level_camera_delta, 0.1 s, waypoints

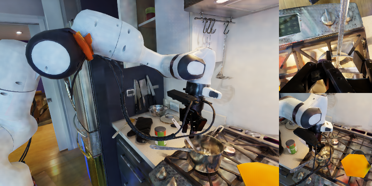R 184 318 524, -20 98 -6, -32 -1 95, 43. Camera 555, -2 24 97, 100 7 0

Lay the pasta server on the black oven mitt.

R494498508498502506501
